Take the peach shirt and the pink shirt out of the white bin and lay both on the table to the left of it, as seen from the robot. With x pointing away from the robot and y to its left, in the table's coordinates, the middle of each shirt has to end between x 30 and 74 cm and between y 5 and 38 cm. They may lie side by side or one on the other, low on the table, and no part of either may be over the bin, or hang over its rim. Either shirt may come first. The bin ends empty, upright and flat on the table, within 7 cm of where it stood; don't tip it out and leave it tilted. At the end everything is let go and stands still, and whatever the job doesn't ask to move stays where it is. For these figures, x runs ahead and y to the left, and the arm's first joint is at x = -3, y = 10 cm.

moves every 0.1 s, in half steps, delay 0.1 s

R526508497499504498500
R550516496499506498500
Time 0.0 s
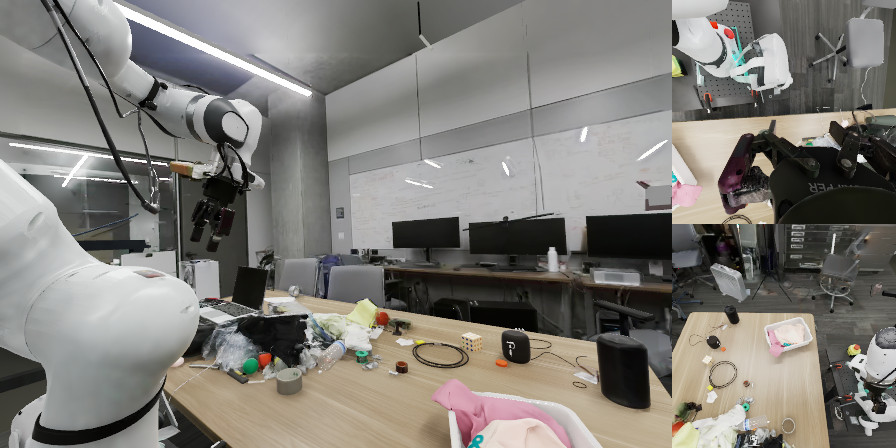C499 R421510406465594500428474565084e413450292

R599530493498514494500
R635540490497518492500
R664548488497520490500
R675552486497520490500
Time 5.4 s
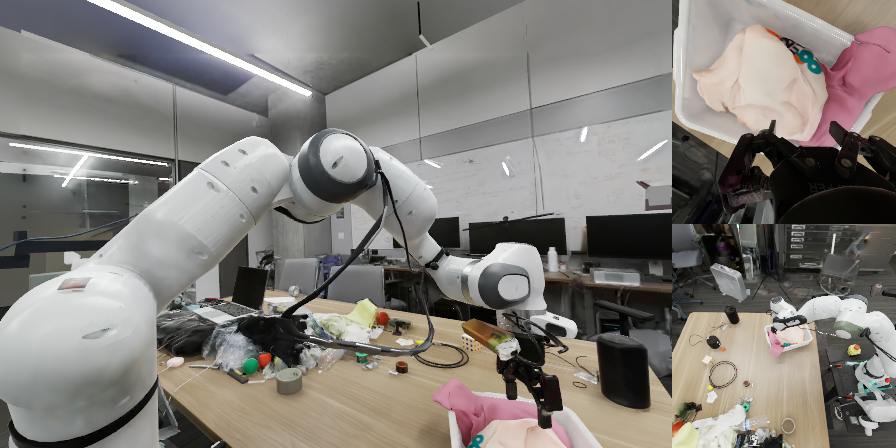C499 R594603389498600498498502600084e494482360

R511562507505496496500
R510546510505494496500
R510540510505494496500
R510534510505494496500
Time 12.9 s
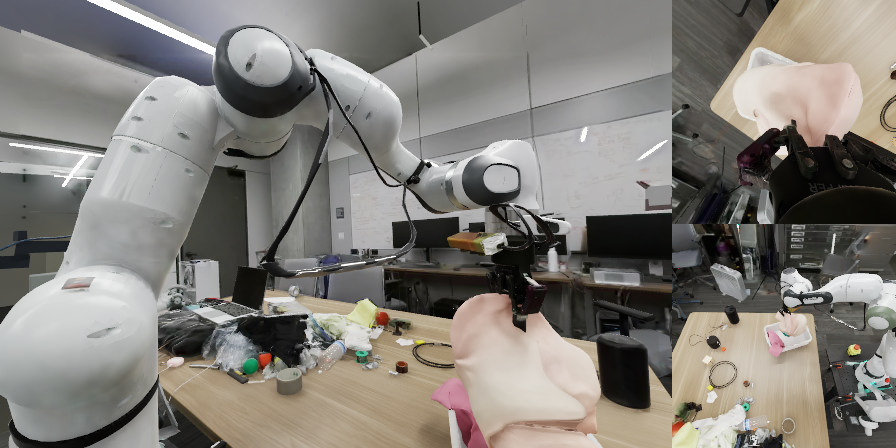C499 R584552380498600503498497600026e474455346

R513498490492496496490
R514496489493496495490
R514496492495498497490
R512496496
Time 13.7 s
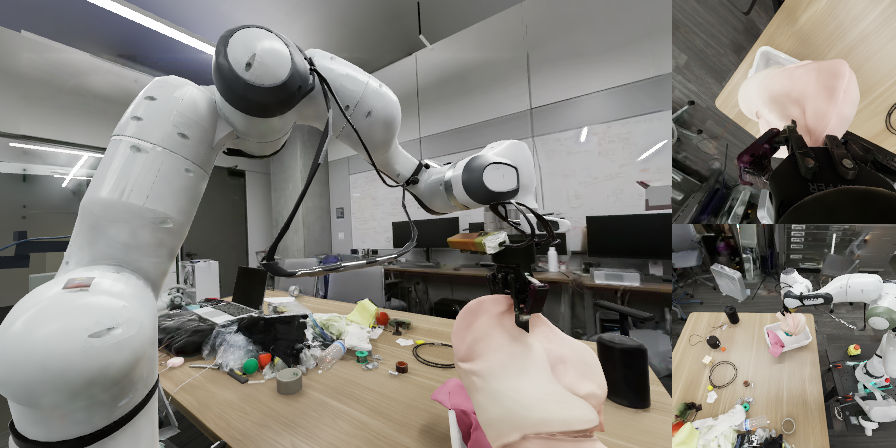C499 R584552378499600500496500600025e473455346

R506502501
R503504500
R503504500
R503504500
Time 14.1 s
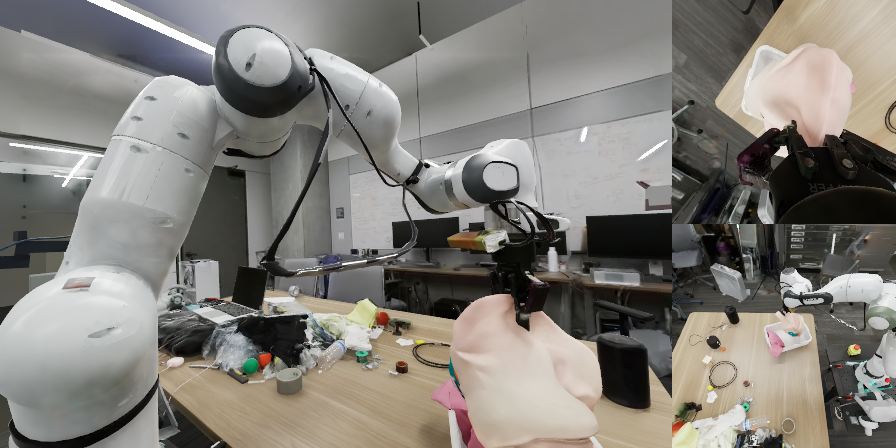C499 R585552378500600500496500600025e473455346

R503504500
R503502500
hold
hold
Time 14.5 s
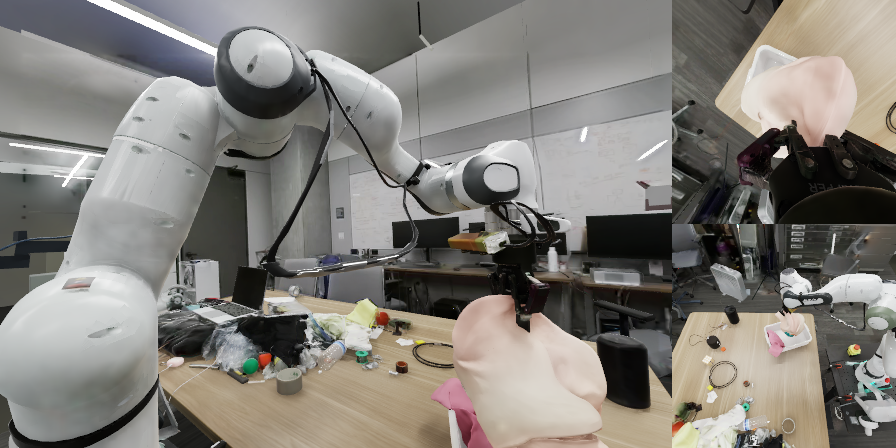C499 R585552378500600500496500600025e474455346

hold
hold
hold
hold
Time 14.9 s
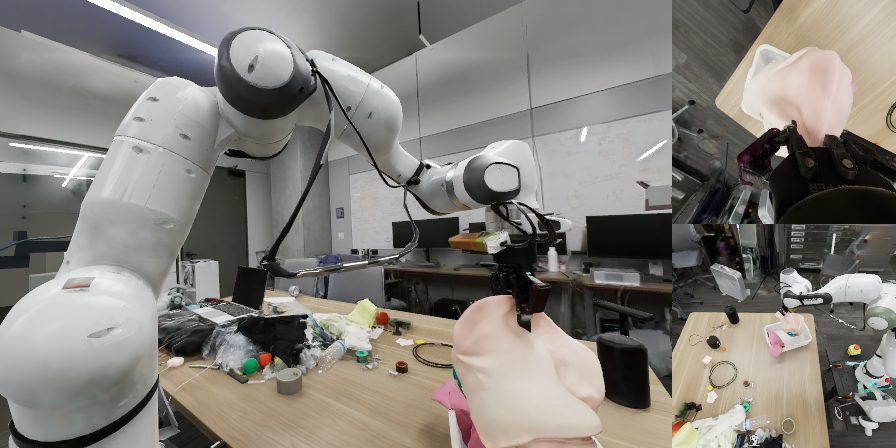C499 R585552378500600500497500600025e474455346

hold
hold
hold
hold
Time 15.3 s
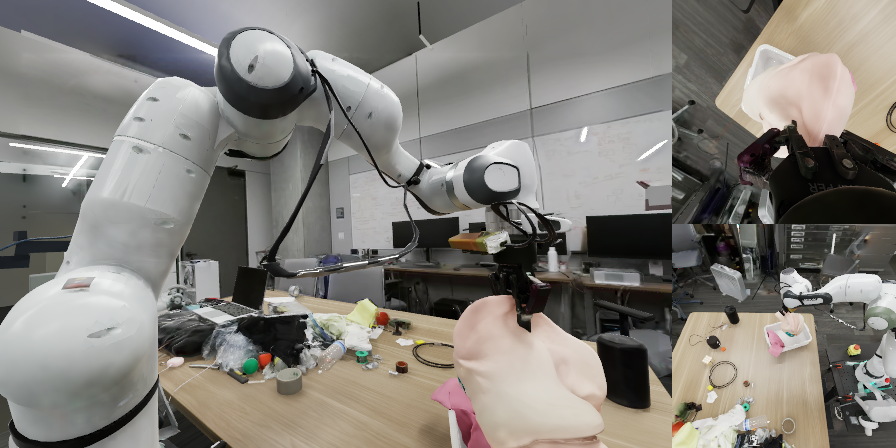C499 R585552378500600500497500600025e474455346

hold
hold
hold
hold
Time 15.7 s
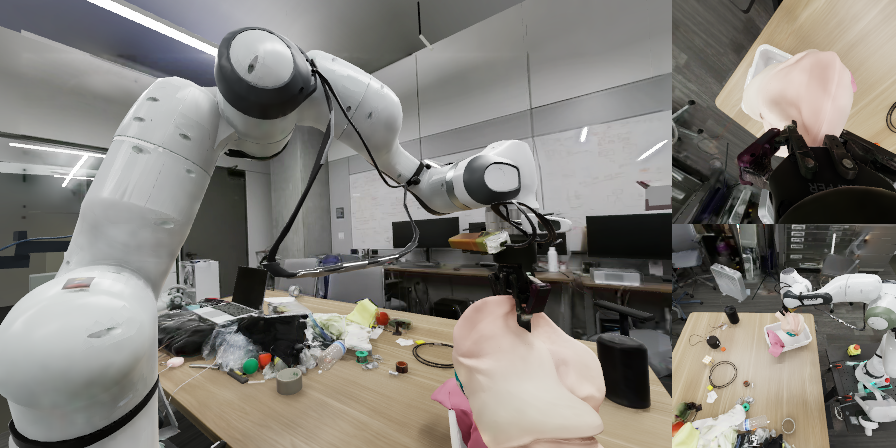C499 R585552378500600500497500600024e474455346

hold
hold
hold
R480486513
